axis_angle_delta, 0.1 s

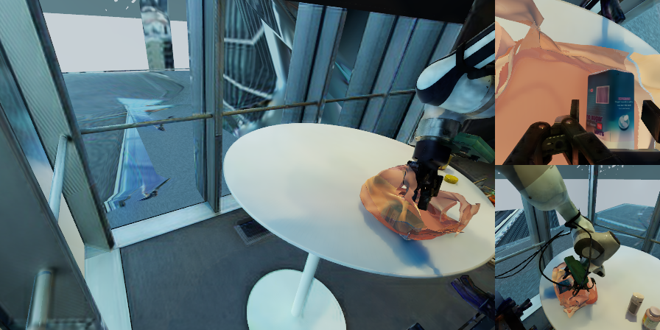R 446 -53 75, -35 46 -81, 13 88 45, 64. Camera 226 562 449, 76 -41 -51, -44 -89 6

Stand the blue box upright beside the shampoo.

position: -0.3 0.1 0.2; rotation: 0.85 0.51 0.09 0.1; gripper: 6.4
